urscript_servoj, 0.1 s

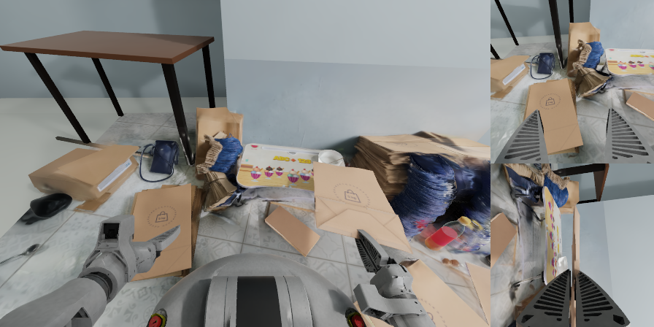R joints -109 -21 8 -113 -65 3 -30, 354 -323 414, 99 4 -10, 11 -9 99, 7. L joints 107 -1 -11 -166 -3 57 -6, 345 283 461, 79 4 -61, 2 -100 -3, 119. Base. Camera 45 26 975, 75 0 -66, 0 -100 0
servoj([-1.9090, -0.3600, 0.1310, -1.9657, -1.1313, 0.0583, -0.5183]) # right
rq_move(239) # right
servoj([1.8610, -0.0207, -0.1939, -2.8950, -0.0586, 0.9944, -0.1015]) # left
rq_move(2) # left
set_base([0.000, 0.000, 0.0000])

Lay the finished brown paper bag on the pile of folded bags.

servoj([-2.0653, -0.2760, 0.2216, -1.9919, -1.1678, 0.0861, -0.5795]) # right
rq_move(255) # right
set_base([0.000, 0.000, -0.0002])
